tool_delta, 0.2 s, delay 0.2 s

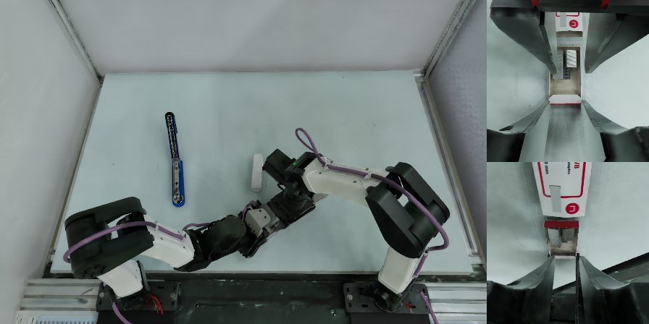R 54 919 357, -11 99 -3, 57 4 -82, 29. L 9 939 334, 70 52 49, 57 0 -82, 35. Camera 961, -3 86 51, 100 4 0

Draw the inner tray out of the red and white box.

R497502505498499500491 L500500500500500500498
